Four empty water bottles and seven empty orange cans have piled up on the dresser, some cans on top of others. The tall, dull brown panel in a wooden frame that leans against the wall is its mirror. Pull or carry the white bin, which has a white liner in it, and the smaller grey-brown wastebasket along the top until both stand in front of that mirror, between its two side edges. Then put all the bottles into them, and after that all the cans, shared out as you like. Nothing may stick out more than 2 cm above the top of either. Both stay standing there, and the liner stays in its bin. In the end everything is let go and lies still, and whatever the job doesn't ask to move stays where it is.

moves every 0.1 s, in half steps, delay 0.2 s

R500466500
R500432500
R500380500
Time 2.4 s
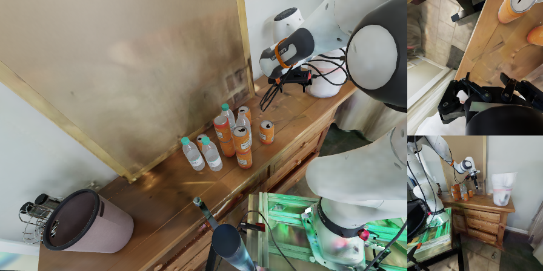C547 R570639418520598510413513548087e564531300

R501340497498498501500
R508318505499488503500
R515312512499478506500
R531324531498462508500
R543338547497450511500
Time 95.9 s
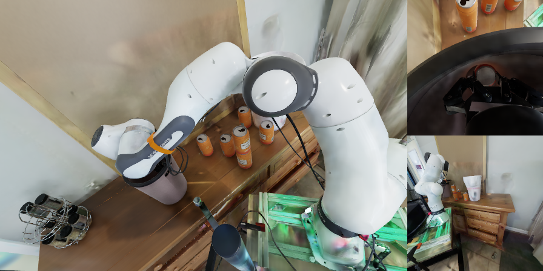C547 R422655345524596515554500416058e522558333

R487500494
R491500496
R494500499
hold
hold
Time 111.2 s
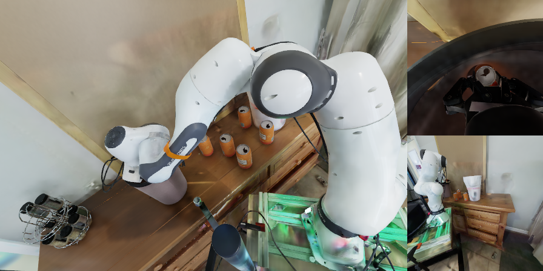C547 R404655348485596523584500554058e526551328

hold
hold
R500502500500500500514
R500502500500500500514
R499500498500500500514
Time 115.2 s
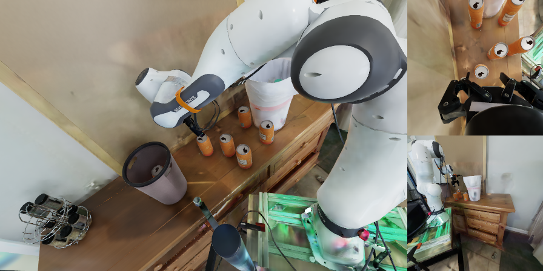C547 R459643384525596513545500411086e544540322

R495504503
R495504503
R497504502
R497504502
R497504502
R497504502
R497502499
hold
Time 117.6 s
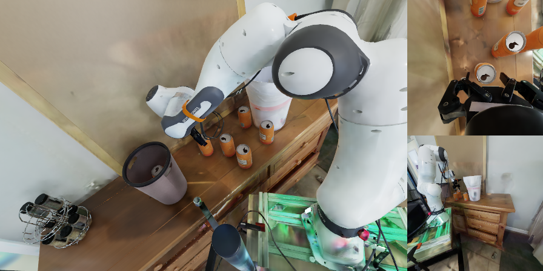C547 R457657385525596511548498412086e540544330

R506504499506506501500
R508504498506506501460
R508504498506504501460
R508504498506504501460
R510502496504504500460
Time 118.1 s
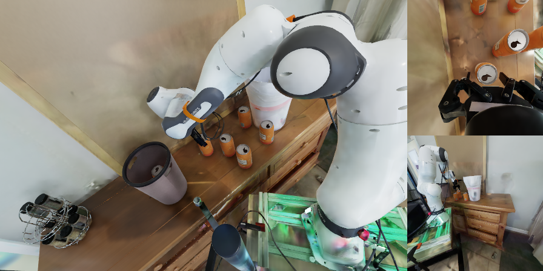C547 R456658385524596511548498412073e540545331

R508498498503504501460
R508498498502502499460
R505498497502500499460
R502498496502500499460
R501498497
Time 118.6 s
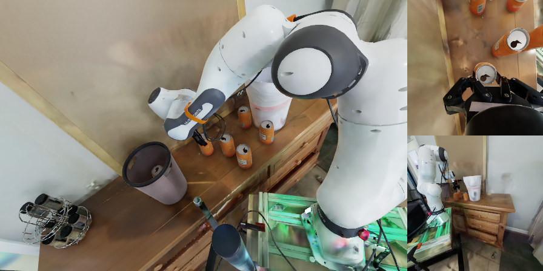C547 R458659385524596512546500411057e540544330

hold
hold
hold
R498462501
R498428501498502501490
R497378499498504501490
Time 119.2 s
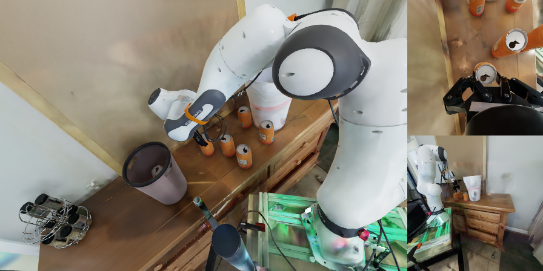C547 R458658385524596513546500411057e541543328

R499340494494506499490
R493320481493510500490
R489314471491514501490
R477322455489524502490
R468332444488532503490
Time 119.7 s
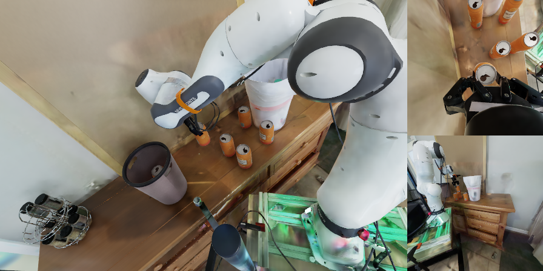C547 R457632385524596516540505408057e544540322

R452346426487546506490
R439358413486556508490
R425374398486568511490
R413388389484576512490
R403406381482584513490
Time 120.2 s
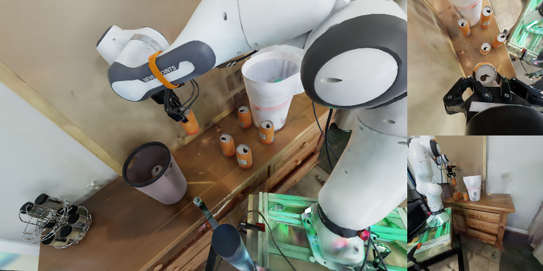C547 R451601373523597510512507401057e543538317

R396420376481588514490
R392442369480594513490
R391460365477598509490
R395490363477598500490
R399516363475598494490
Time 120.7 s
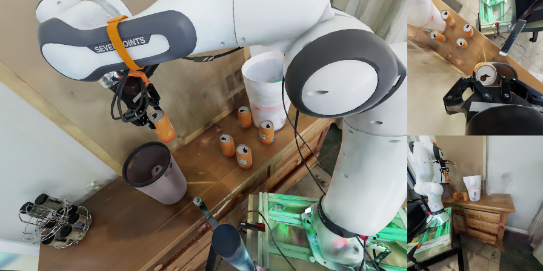C547 R434585350513599497456503410057e535542318

R417534384475582490490
R433542407476568487490
R459530448479542489490
R474516476482524494490
R487502494485510498490
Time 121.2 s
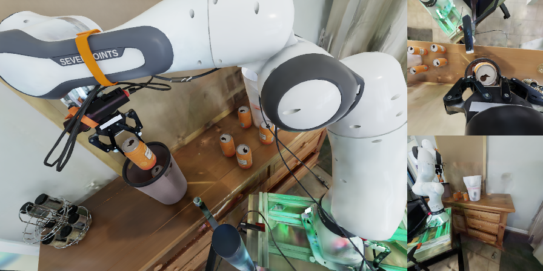C547 R420591328511598484418500443057e526547318

R492496498486504499490
R495494496487502498490
R496496493487502498490
R498500497489500497490
R499502498492500498490
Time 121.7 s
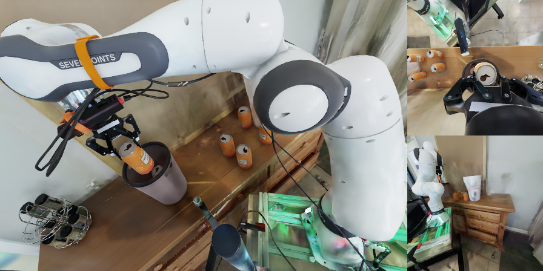C547 R419590328511598481416499446057e524549319

hold
hold
R502498499
R503496498
R503496498
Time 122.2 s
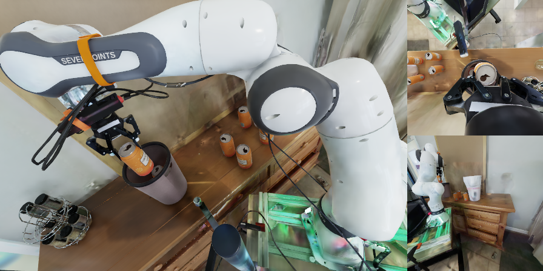C547 R418591328511597477415497447057e522551320

R502498496
hold
hold
hold
hold
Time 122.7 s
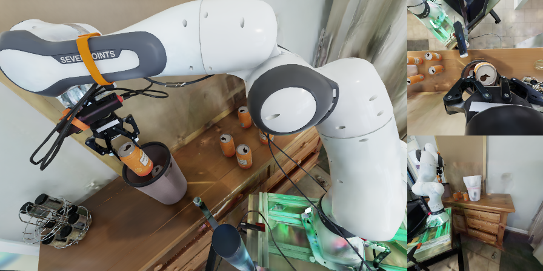C547 R418590327511597477416497446057e522551320

R504500502
R504500502
R504500502
R504500502
R504502502
R504502502
R504504502
R502504503
R500502504
R500502504
R499500506
R499500506
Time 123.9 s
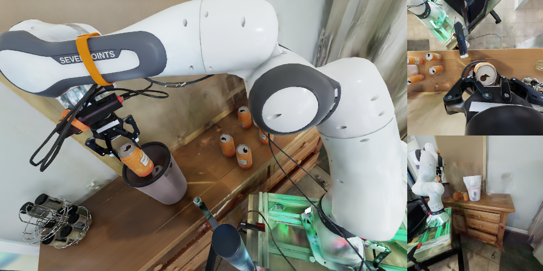C547 R419590327512597477416498446057e522551320

hold
hold
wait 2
R498538501
R498576501502500499490
R501620502501500497490
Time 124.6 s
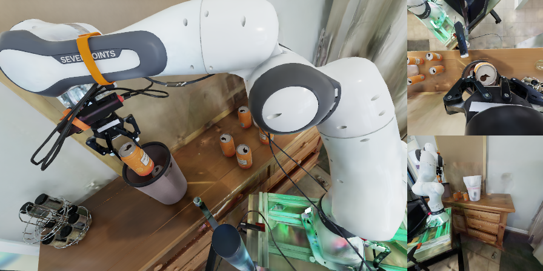C547 R418592328512597477415498447057e523550320

R506648499500498496490
R511654498
R512648497498496497490
R512616497
R508588498
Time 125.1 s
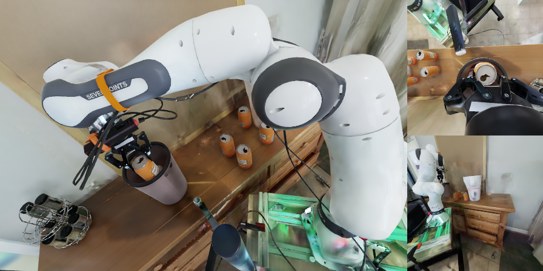C547 R418619328515596477415501447057e525549322

R501566497
R496556498
R492560498
R490568499
R490578499
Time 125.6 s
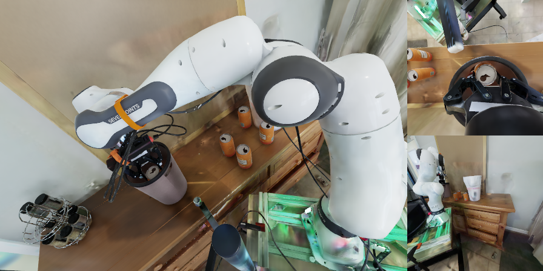C547 R419632328515596477415501448057e525550323

R487584498
R487590498
R486590497
R486586497
R485580495
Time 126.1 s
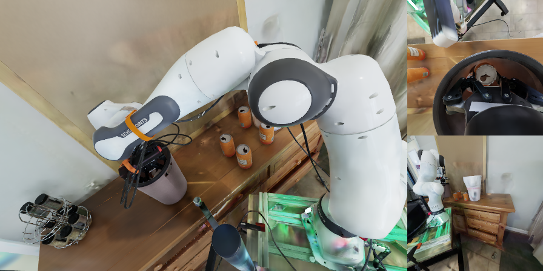C547 R419645329515596478415501448057e524551325

R485554495
R485532495
R486514492
R486506492
R486504492
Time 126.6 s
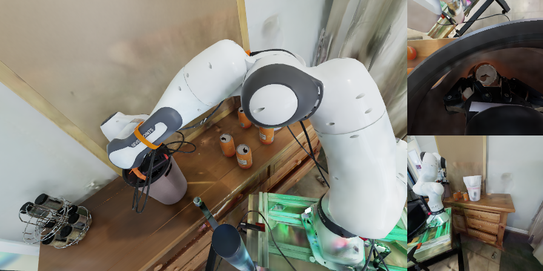C547 R419655330515596477415501448057e522554327

R486504492
R486504492
R489504493
R490502495
R492500498
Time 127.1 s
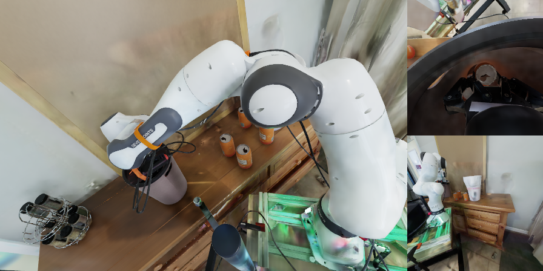C547 R418655329515596478416500446057e521554327

R493498500
R496498500
hold
hold
hold
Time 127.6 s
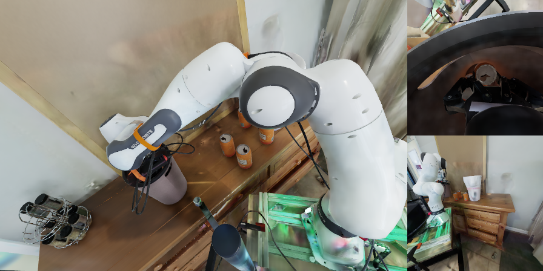C547 R417655329514596477416500446057e521555327

hold
R504498500
R504498500
R504498500
R504498500
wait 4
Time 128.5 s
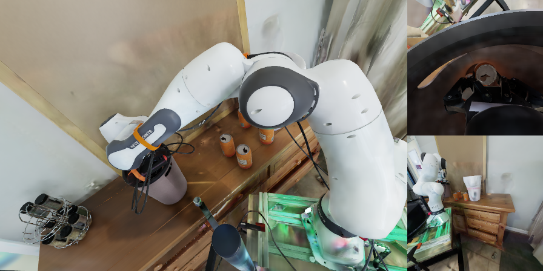C547 R417655329514596477416500446057e521555327

R501500502499500498514
R501500502500500500514
R500500500500500500514
R500502500500502500508
hold
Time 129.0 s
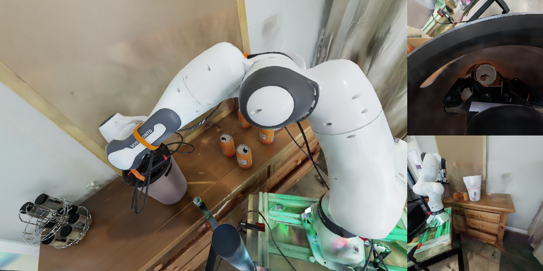C547 R417655329515596477416500446071e521555327

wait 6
R500466500
R500432500
R500378500
R502336496
R503312493
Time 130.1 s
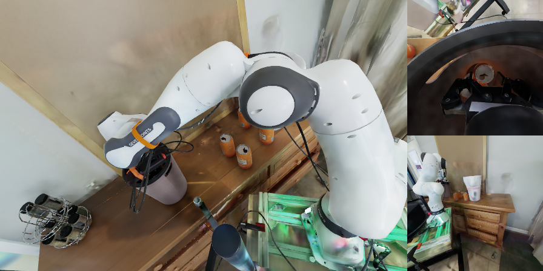C547 R417650330515596477416501446071e521554326

R506304491
R524314504
R538326516
R572368545493502500500
R601404569493502500500
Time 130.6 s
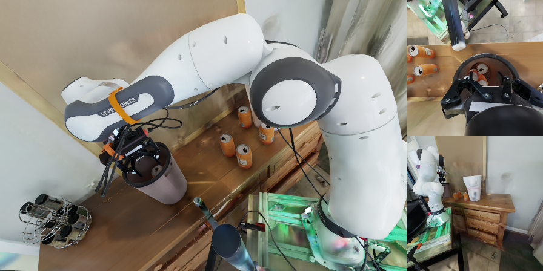C547 R420613332515597480415502447071e527548323

R627448589492500502507
R644476597494498501507
R658504593494498501507
R663520585
R661538579
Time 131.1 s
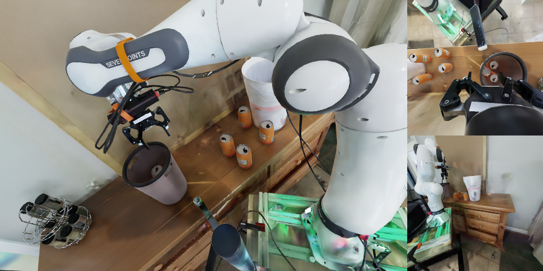C547 R438604349515596477414501449079e537542321

R656552578
R651566574501498506505
R646576570501500506505
R635594563501500506505
R626608556501500506500
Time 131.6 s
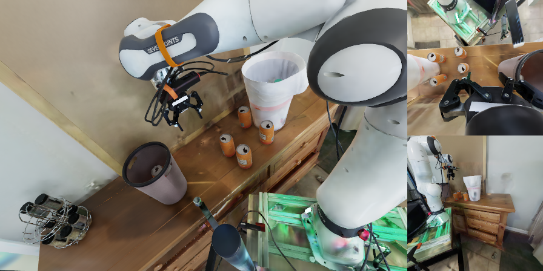C547 R466612368517596476414502449085e550536316

R601630541500498507500
R580646531500498507500
R552634515501496506500
R532616506503496505500
R515572502503496505500
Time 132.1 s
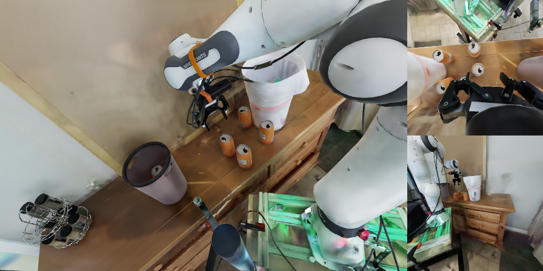C547 R484635378516596475413501450086e554534314

R508538502503496505500
R506514506504496502500
R504504507504496502500
R504502507504496502500
R504502507504496502500
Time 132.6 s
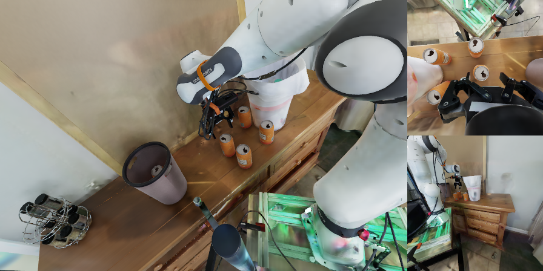C547 R485644377515596475413500450086e554535315

R506502506504496502500
R507502503
R506500501
R504498500
R503496498
R501498497
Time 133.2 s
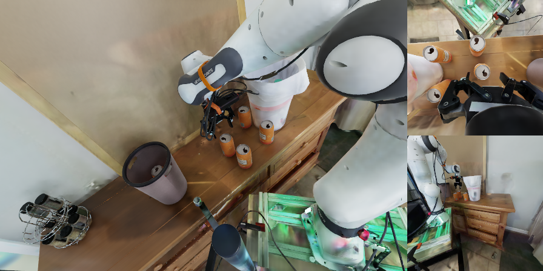C547 R486644378514596477414500449086e555535315

hold
hold
hold
hold
hold
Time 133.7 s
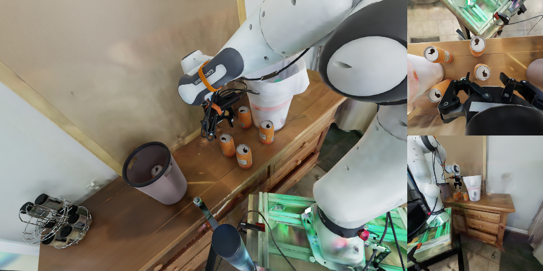C547 R486644378514596477414501449086e555534314

R498524501
R498548501
R499572503
R499586503
R497574502
R495558503
R492534502
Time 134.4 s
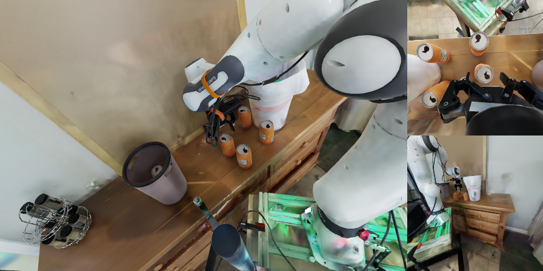C547 R487654378514596478415500448086e554535317

R493520504
R493510504
R495508503
R494508501499502498460
R494508501499502498460
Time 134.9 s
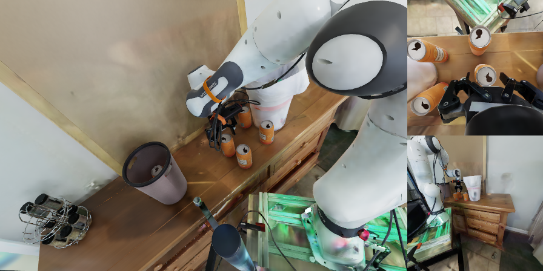C547 R487658378514596477415500447085e553536319

R494508501499502498460
R494508501499504498460
R494506501499504498460
R495506503499504498460
R495506503499502498460
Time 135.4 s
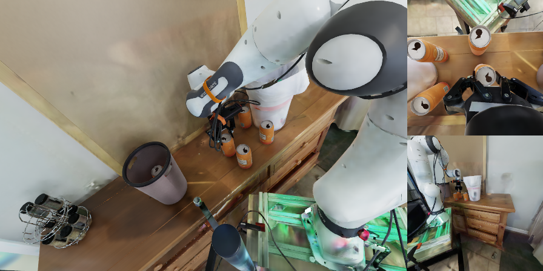C547 R486658378514596477415500448057e553536320

R497506502497502499460
R496506500
R497506499
R497506499
R499506498
R499470498497504499490
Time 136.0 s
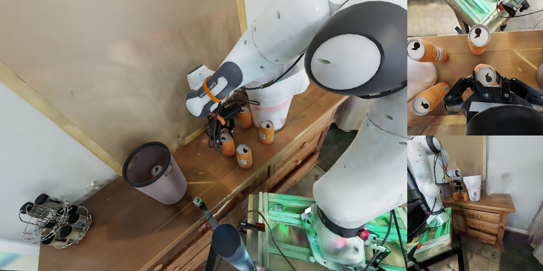C547 R486658378514596477414500449057e553536319

R498432497497508499490
R491378494497518499490
R484332486498524501490
R470302474498532501490
R457292461499538503490
R438302449498544504490
R424314441497550502490
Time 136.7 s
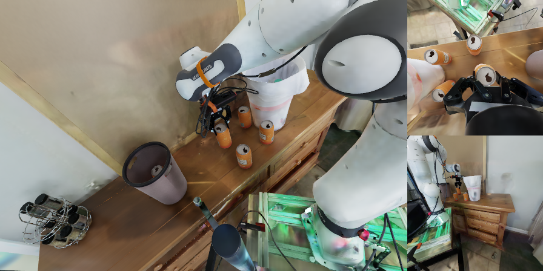C547 R481631378511597476407502464057e555534314

R407334433495554503490
R392348428493558504490
R375364419493562504490
R365376414492564502490
R353394410490566504490
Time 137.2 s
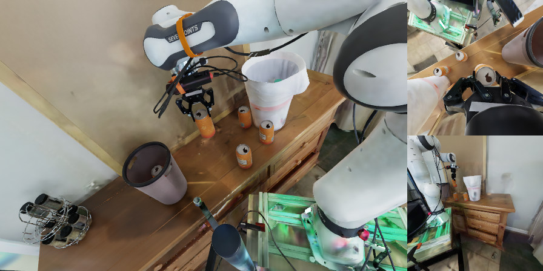C547 R466605370502597477400501496057e555533309

R345406408488568503490
R339424406488568503490
R334436405488570503490
R330454403490570504490
R331470404493572504490
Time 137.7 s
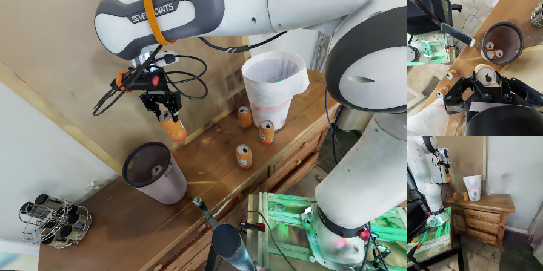C547 R436589353489597478410500544057e548536313

R334490402495570503490
R338502400495570503490
R364510412496560500490
R386514425496550500490
R427504453496530500490
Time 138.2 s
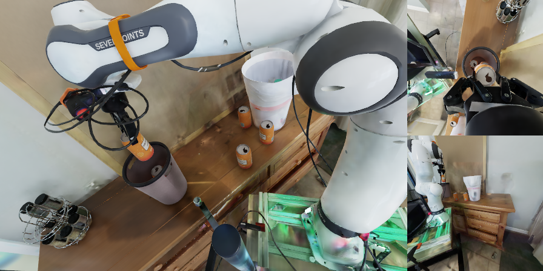C547 R410590337480597484436499576057e539540317

R458494477497516502490
R479486492497506502490
R491482496
R494482494
R496484490
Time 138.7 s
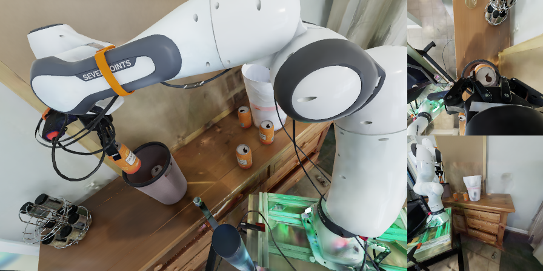C547 R401593333478596485446500584057e532544318

R499486487
R502492487
R504496491
R507500496
R506500499
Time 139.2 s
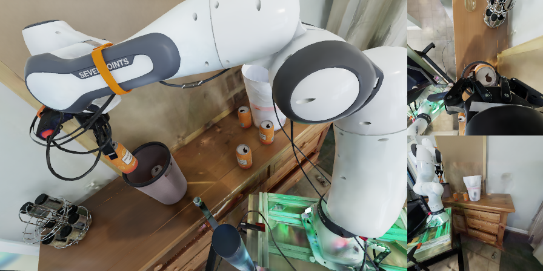C547 R400591332477596486446499584057e532544318

R504500500
R503500498
hold
hold
hold
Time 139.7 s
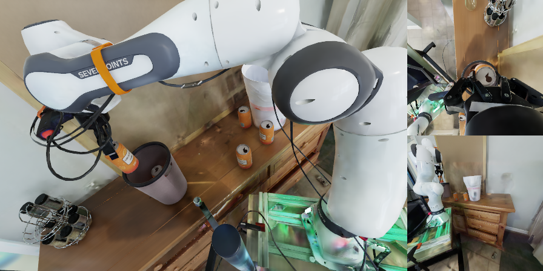C547 R400591332477596485446500584057e531544318

hold
hold
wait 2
R503536501
R506574501
R507620500
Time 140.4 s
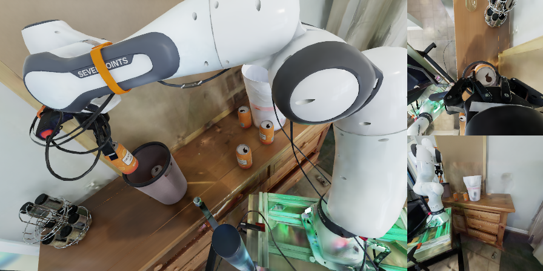C547 R400592331478596484446501584057e532544318

R509650504
R512658504
R517652504
R514620503505498504490
R511592503503498505490
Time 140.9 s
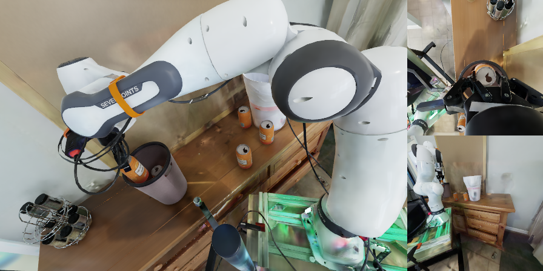C547 R400615331479596484447503585057e532544319

R504572502503498505490
R499564503503498505490
R495568503503496505490
R493576504503496505490
R493584504503496505490
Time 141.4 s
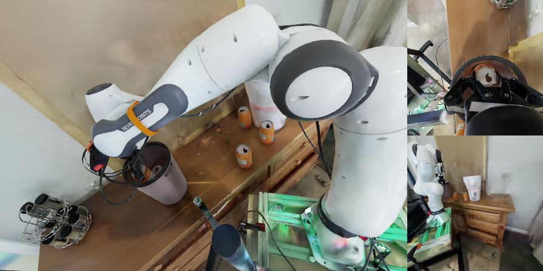C547 R402630331479596484448503585057e532545320

R493590504506494506490
R493592504506494506490
R493592504508494505490
R493586504507494503490
R492582502507494503490
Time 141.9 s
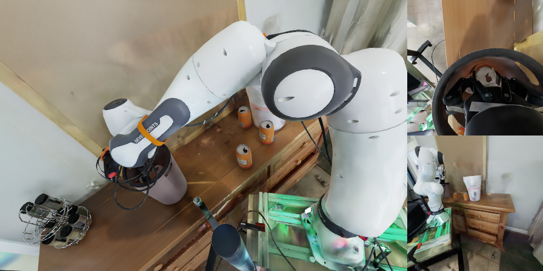C547 R402645332478596483449504586057e529547323

R491556501508494505490
R491534501508494505490
R493516500508494505490
R493506500508494505490
R493504500508494505490
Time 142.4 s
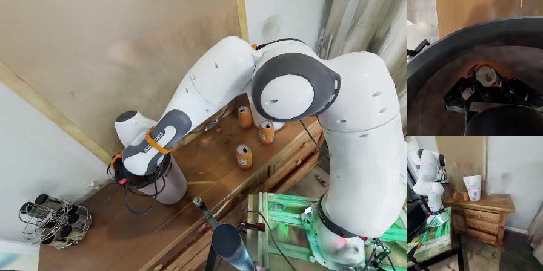C547 R402654332479596483449504586057e526550326

R493504500508494505490
R496504498507494503490
R499504498
hold
hold
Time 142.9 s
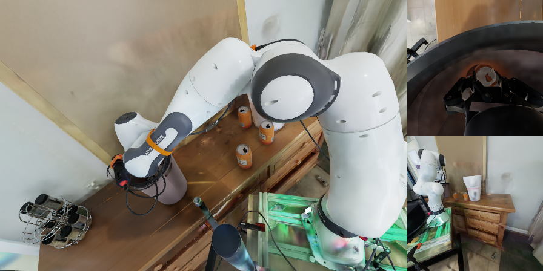C547 R401655332477596485446501584057e526550325

hold
hold
hold
R501500502500502500514
R501500502500502500514
R501500502500502500514
